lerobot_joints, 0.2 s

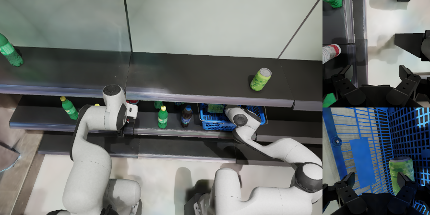R joints 86 -72 -104 -128 -134 145 121, 630 -383 141, 76 -6 -64, -63 18 -76, 78. L joints 1 -41 -1 -154 0 112 45, 324 251 303, -1 0 -100, -100 -1 1, 85. Camera -137 47 1250, 54 1 -84, 5 -100 2
{"right_j1.pos": 85.7, "right_j2.pos": -72.1, "right_j3.pos": -104.1, "right_j4.pos": -128.1, "right_j5.pos": -134.0, "right_j6.pos": 145.2, "right_j7.pos": 121.3, "right_grip.pos": 92, "left_j1.pos": 0.8, "left_j2.pos": -41.4, "left_j3.pos": -1.1, "left_j4.pos": -153.7, "left_j5.pos": -0.5, "left_j6.pos": 111.6, "left_j7.pos": 45.1, "left_grip.pos": 100}

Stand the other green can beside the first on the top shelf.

{"right_j1.pos": 87.1, "right_j2.pos": -72.0, "right_j3.pos": -104.7, "right_j4.pos": -128.0, "right_j5.pos": -132.7, "right_j6.pos": 142.6, "right_j7.pos": 118.8, "right_grip.pos": 93, "left_j1.pos": 0.8, "left_j2.pos": -41.4, "left_j3.pos": -1.1, "left_j4.pos": -153.7, "left_j5.pos": -0.5, "left_j6.pos": 111.6, "left_j7.pos": 45.1, "left_grip.pos": 100}
